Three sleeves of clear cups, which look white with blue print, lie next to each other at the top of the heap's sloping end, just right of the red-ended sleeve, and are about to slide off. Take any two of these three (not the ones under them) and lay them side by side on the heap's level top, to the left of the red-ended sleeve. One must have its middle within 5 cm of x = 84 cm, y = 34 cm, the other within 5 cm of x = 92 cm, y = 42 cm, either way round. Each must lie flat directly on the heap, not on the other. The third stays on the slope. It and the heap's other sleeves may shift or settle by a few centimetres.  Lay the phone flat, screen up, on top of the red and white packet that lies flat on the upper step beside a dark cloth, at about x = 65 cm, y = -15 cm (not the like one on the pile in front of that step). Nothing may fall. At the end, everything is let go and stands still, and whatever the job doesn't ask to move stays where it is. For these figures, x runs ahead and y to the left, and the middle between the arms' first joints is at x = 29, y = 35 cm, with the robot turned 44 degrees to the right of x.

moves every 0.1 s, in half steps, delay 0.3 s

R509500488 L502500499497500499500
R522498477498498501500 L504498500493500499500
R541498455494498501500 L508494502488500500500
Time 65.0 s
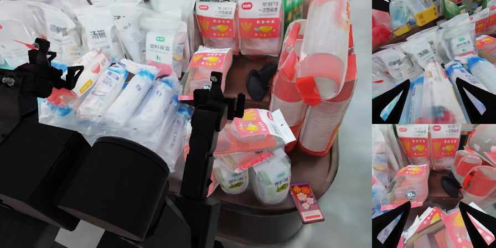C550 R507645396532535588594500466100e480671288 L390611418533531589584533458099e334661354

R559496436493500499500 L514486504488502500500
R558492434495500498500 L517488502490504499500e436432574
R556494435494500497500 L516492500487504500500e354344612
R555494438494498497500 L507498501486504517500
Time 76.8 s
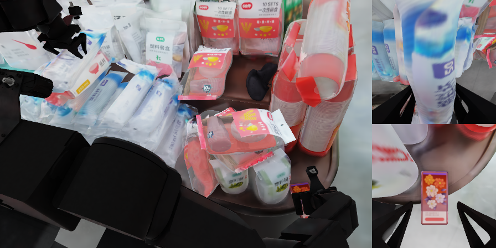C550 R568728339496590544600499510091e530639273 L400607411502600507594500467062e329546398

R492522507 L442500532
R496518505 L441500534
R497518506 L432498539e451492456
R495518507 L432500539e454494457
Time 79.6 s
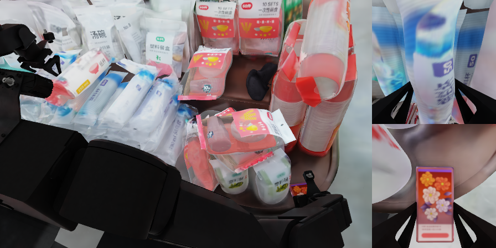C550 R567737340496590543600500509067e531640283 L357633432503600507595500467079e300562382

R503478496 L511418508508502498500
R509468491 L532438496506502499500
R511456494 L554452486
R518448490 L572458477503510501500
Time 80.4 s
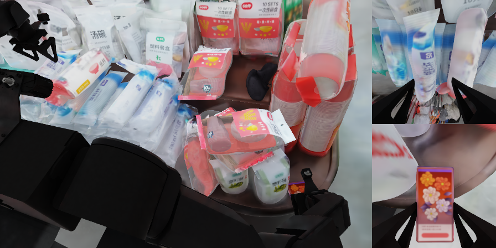C550 R564732340494591542600502509067e529641275 L365615430503600507595500469079e303555383

R521478493 L556506474498510501500e545468523
R521482493 L555498475500506504500
R519484494 L576498468500510504500
R520484491 L558500473501510502500
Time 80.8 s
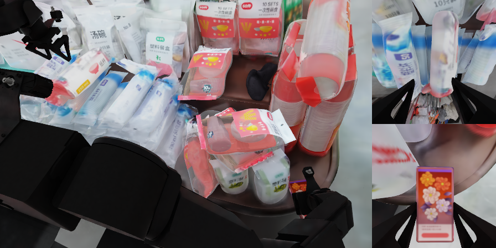C550 R565728339494590543600502509067e529640272 L379614426504600508594498467079e312551389

R520484491 L554504473498508501505
R517486493 L559504470498504501505
R508492498 L579502466501510502500
L559502470499512503500e549512532
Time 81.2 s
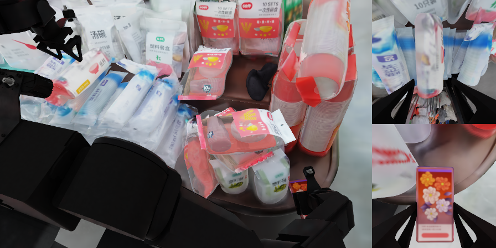C550 R566727339495590543600501509067e529640272 L390614422503600508594499467081e323547396

L552502474498508501500e543520529
L558506473
L578504464500510500500
L559500475500510500500
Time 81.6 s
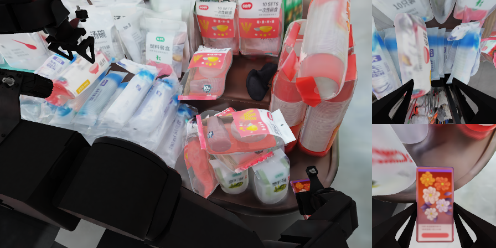C550 R567726339496590543600500509067e530639271 L400613419503600509593501464083e332548401

L551506477498506501500
L556510477
L577514469498508501500
L557510476498508501500
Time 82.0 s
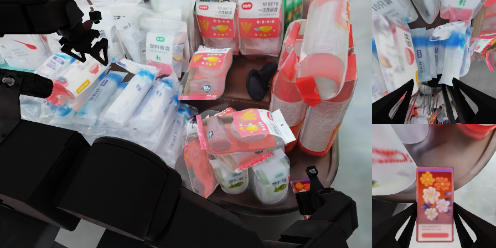C550 R567726339496590543600500509067e530639271 L412614414503600509592500462083e342550406

L537518484e539530517
L531526490e535538518
L536536483
L533524482498506501500
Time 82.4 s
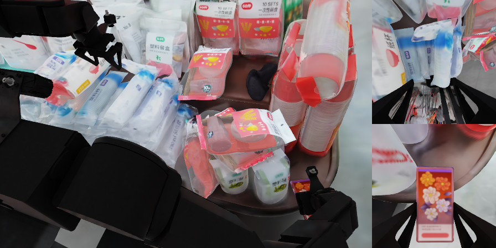C550 R567726339496590543600500509067e530639271 L422616410503600509592501460083e354553410

L526514488
L519512492
L515516494
L511516496
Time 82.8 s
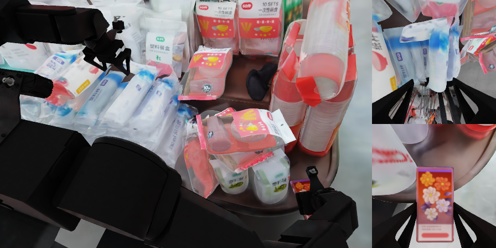C550 R567726339496590543600500509067e530639271 L427621408503600508591501460083e359559412

L510516497
L511514496
L511514496
L510508497
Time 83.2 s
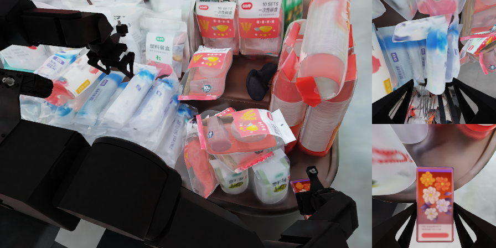C550 R567726339496590543600500509067e530639271 L429624407503600507591501460083e361561413

L508504498
L508498498
L506500499
L506500499
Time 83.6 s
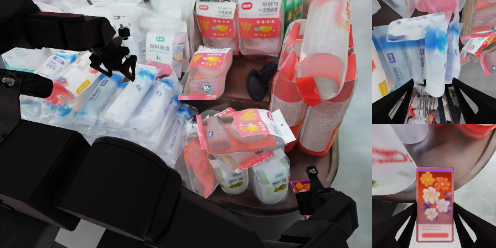C550 R567726339496590543600500509067e530639271 L430626407503600507591501460083e362563414

L506500499
L505500497
hold
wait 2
R505488497500502500490 L503512501
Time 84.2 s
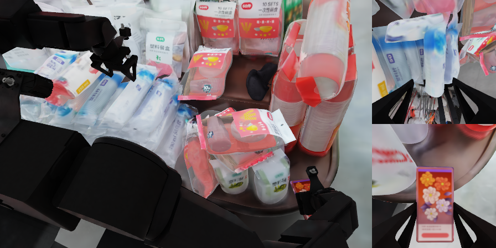C550 R567726339496590543600500509067e530639270 L430626407503600508591501459083e363564414

R510474497 L505526502
R519450494499506498490 L506546499
R525432496501508497490 L508558498
R521432497503506496490 L505556497
R520432498504506498490 L501550497
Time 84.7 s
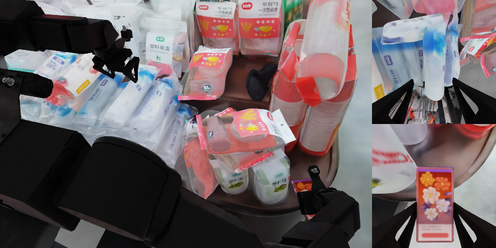C550 R568723337496591542600501507067e530638269 L431629407503600509591500459083e364566414

R517430498504506498490 L499544498
R519426494501506497490 L496544497
R512450498 L496532497
R510450501503502496490 L496524497
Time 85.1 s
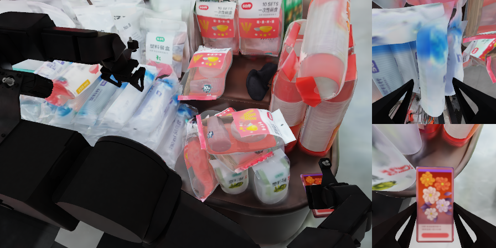C550 R572710336498590543600502501067e530635262 L433638407504600509591500459083e365575415

R505442497500506500490 L496520502
R511426494501504497490 L496526497
R513444502 L495522498
R507448501503502496490 L495512498499500503492
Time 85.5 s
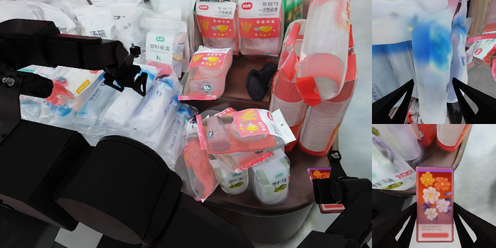C550 R574699334500591542600502496067e530632257 L433644407504600508591499459083e365580416

R498442496500506500490 L496506500499500503492
R500426496 L497504499499500503485
R505444504 L496504500501500502485
R504446503503502496490 L497504499501502502485
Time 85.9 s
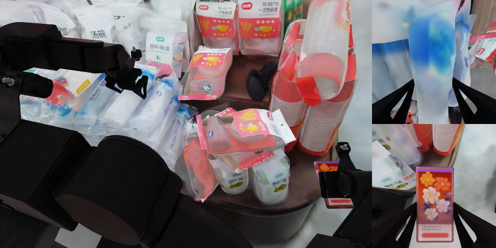C550 R576687333502591542600501493067e530629253 L433646407504600508591499460078e366582416

R495444496 L496504497498502501485
R495426498501502497490 L496504497498500501485
R501444502 L495504498501500502492
R497446504 L495494498501500502492e500484500
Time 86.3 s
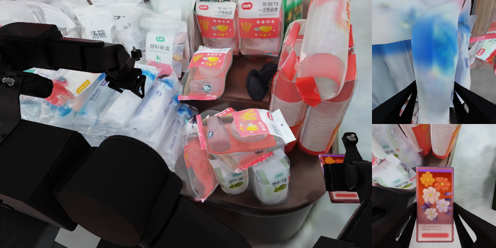C550 R576676333503590542600501490067e531625250 L433646407504600508591499460063e366582416

R494444497500504500490 L495486498498500501492
R496426497e514450479 L496478500
R499444503e515446482 L499480503
R493434499497500495490 L497444506
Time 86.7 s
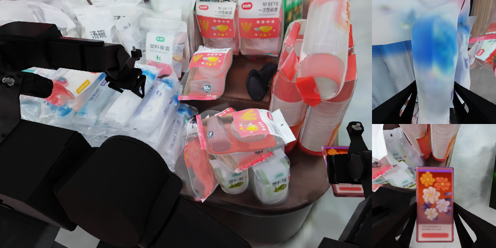C550 R575664332504591542599501488067e531621247 L433646407504600508591499460063e366581416

R480412502 L496412505
R452402521503500496490e510448485 L494378515507500496490
R434410538503500494490e516440491 L491374509505502497490
R418456538498492496490 L481394511
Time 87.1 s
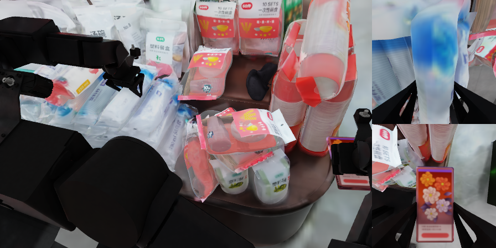C550 R574651331505591541599502485067e534613244 L432641407502600505592500460063e365575415

R422482540501492497490 L471414518505498497490
R427498538e516464509 L464428513e453448480
R451498527501494497490e515456507 L473454508e467470486
R451500522496492497490 L465464515
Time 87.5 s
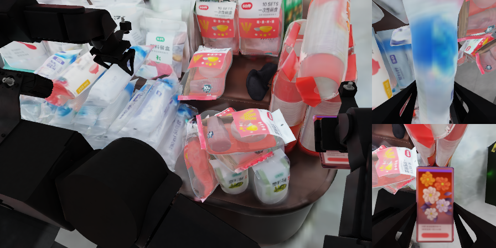C550 R562637337507590543599500483067e536604242 L431620408503600507591500459063e363558412

R446508527 L447464515502498499490
R428506539498492501490 L429454525504494498490
R451496531502492499490 L452466517
R458494532501494497490e524446535 L450484513502496499490
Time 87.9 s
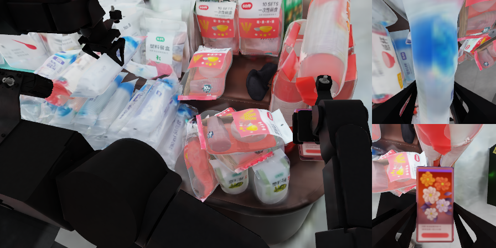C550 R553636343507590543599500483067e539597244 L426612410503600507591500459063e356551409

R454500541e532412555 L440492515
R438498545495492496490 L421488523
R458494527498494496490 L443486520504492498490
R475500516489494488490 L449490514502494499490
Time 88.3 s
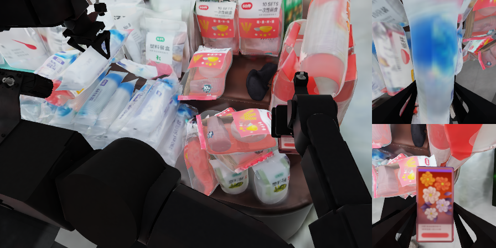C550 R543637350506590544599502484067e543587251 L416608413503600507592500460063e345547406

R460506544 L444492515e443484467
R458508539487492489490e492406632 L422490524504496498490e425484454
R466494539 L441488516503492496490
R470502532 L450492513
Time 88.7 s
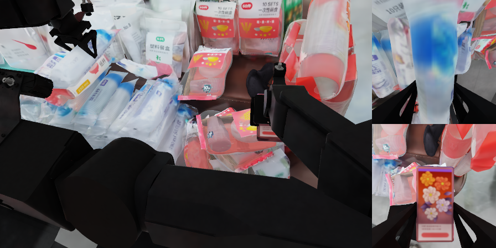C550 R533636358505589545599503485067e547559269 L406608417502600507592501461063e335547402

R469500547 L444494515500500500490
R458494564502494495490 L424492523502494499490
R476496543 L444490519503492496490
R480500543 L448490517503494496490e462488464
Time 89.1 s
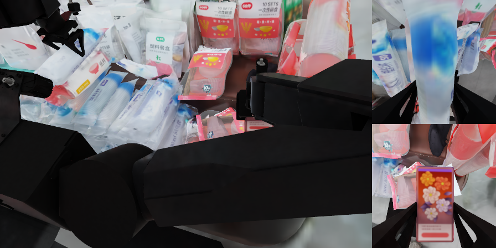C550 R524637367505590543599501486067e545547290 L393608421502600507592501461063e324545395

R477500554e495510557 L442488523504496498490e459486459
R470498571e492514573 L422486529502490499490
R485494552 L444494523501490497490
R492496552 L449496519500492496490
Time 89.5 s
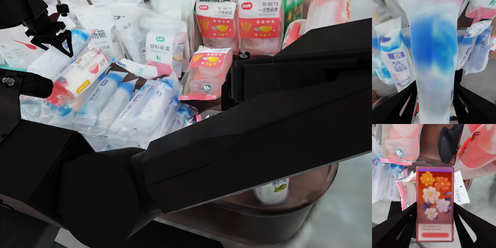C550 R517637374505591542599501488067e543544303 L384608423502600507592501462063e316545390

R491498562 L442490523
R480498579e489526563 L422492529504492495490
R495494557e505534529 L444494522503488496490
R499498557505502502490 L451496518501492497490
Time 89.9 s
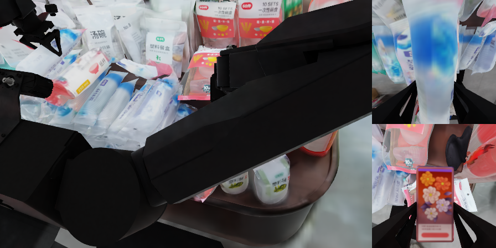C550 R511638384504591542599501489067e541546314 L374608427501600507593501462063e310546385

R500500566 L444494523
R492498586505502497490 L427496529503494494490
R498496558e491522534 L443498520502492495490
R506498556504506498490e495526528 L447498520503492496490
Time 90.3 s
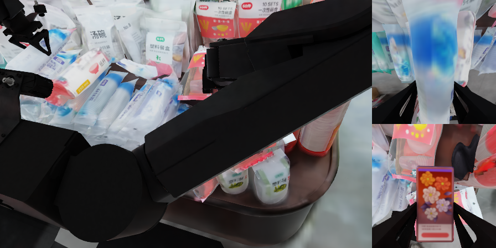C550 R506639396504591542600501490067e539550325 L362608431501600507593502463063e302550379

R505502568504506500490 L443498524
R505500584504504498490 L427498529503494496490
R501494561 L442500518502492495490e472532479
R508496560504506498490 L459512516503492496490e479532486
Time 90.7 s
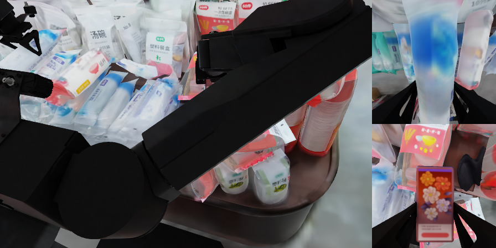C550 R502640405503591542600500491067e536553333 L353610435501600507593501464063e298553376

R504500566 L470528512
R498502583 L458538511
R501494561e481514531 L466522509501494497490
R513494552504504498490e486514521 L479516503499494498490
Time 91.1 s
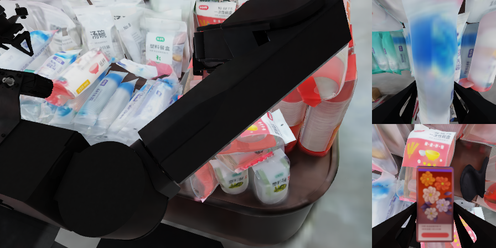C550 R500641416503591542600500491067e531555342 L343613438501600507594501465063e294558373

R513496550 L494512501
R514496554505504497490 L493514499
R505492547505502497490 L492514498
R511494537505504497490 L495510498
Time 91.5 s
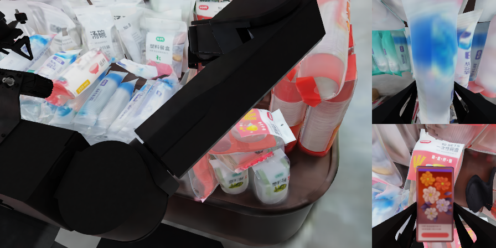C550 R497642426502591541600501492067e526558349 L340617440502600508594501466063e293560372

R515494533505504497490 L495510498
R515492528 L494506497e493514495
R514490526 L494504497e492514493
R513492525 L497498499
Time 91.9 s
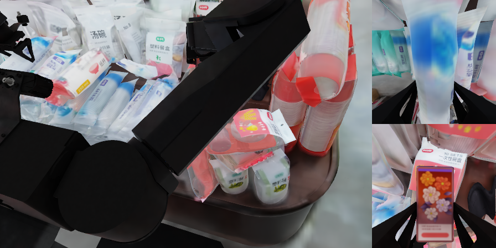C550 R495643433502591542600501492067e522559354 L340619440502600508594501466063e293560373

R513494525 L496490502504498495490
R513494525 L496490502504498495490
R515492519 L496490500
R517490514 L497494499
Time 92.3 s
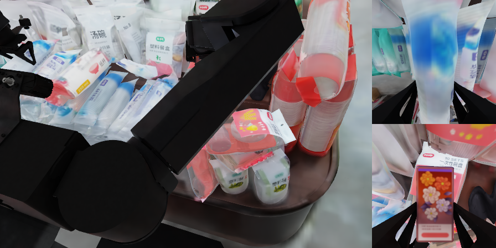C550 R495643436503590542600501492067e520560356 L339621439501600506594501466063e293562373

R517490511 L500496500
R517490511
R513492507
R509494504
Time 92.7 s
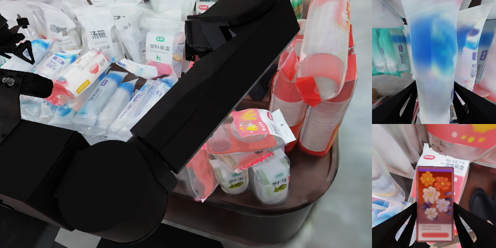C550 R494643438503590543600501492067e519560357 L339620439502600507594500467063e292562372

R505496502
R505496502
R504498500
hold
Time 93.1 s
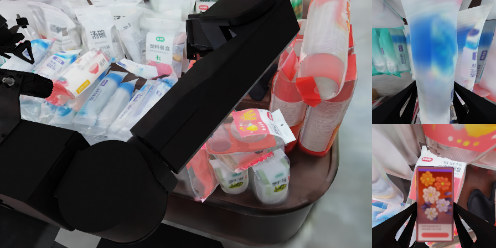C550 R496642439504590543600500491067e519561357 L338620439502600508594500467063e292562372

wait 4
R500514500 L500516500
R500528500 L500532500
R501538497 L498558496
R499544494 L497578490493500504490
R498536496 L495572487490500503490
R499528498 L498556488492502502490
R497518499497498499530 L500532491495502503515
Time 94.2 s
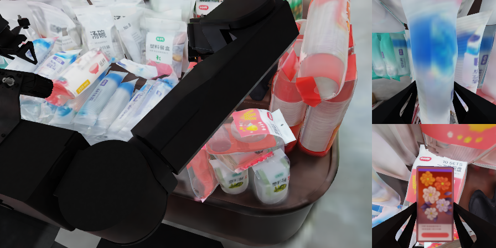C550 R496646439504590544600500491067e520563357 L339624442504599512595500467063e292563372

R495512498497498499530 L499522489495500503515
R495510498497500499522 L500518491495500503511
R493510495497498499505 L498518492495500503500
R493510495 L499516494
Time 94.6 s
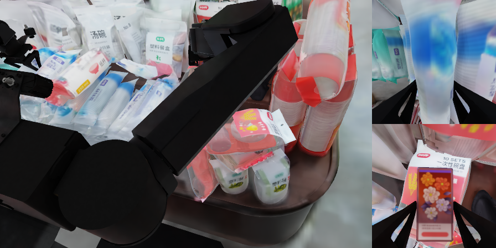C550 R497649439504589544600500491083e520566358 L339631441504599511594500467070e293564374

R493510495 L500516491495502503500
R493508495 L501514493e499510503
R495508496 L500510496
R500508496 L502500504
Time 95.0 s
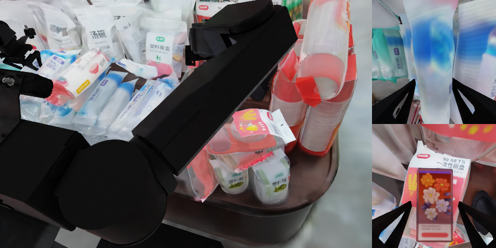C550 R497649440504589545600500491096e520566358 L338632441503599510595500467075e293564374

R501496493 L501480506
R498484492 L500468504
R497450490 L501442506
R499420485e509440475 L501420506
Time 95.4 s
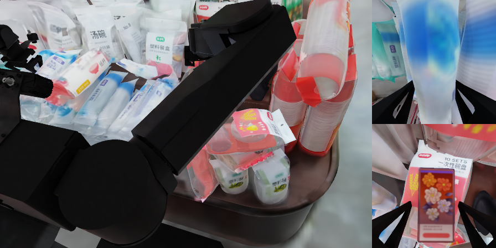C550 R496650439504590544600500491096e519565358 L338634439502600507594500467075e293565374

R496396484 L502406508505500497500
R506398478 L501410506
R505432477 L501434506
R501452486 L500454509
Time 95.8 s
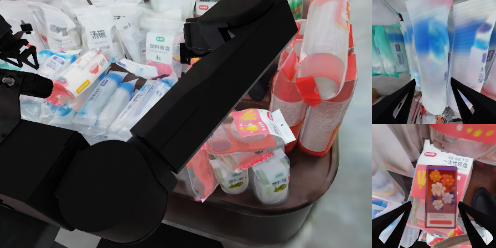C550 R493642437503590542600500493096e519560357 L338623439502600506594500467075e292563373

R502472492e515496482 L497478506
R507478496e516502484 L500492504
R506482503504502503500 L503506501
R506492499 L502506499
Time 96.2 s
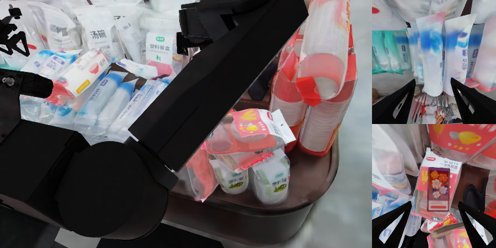C550 R493632433504591542600499492096e520552353 L338611439503600509594500467075e292561370

R506492499 L502504499
R507492501 L502504499
R506492499 L503504501
R504494500
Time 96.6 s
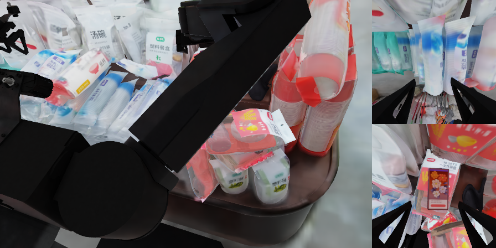C550 R493630433504590543600499492096e521552352 L338610440503599510594500467075e292561370

R500496500
R498496501
hold
hold
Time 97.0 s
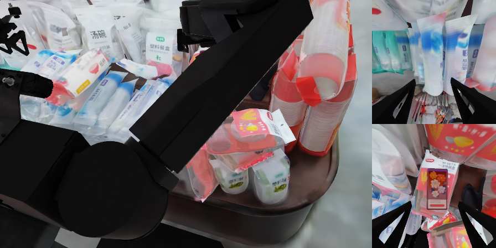C550 R494630433504590543600500491096e522552351 L338611440503600508594500467075e292561371

hold
hold
hold
hold
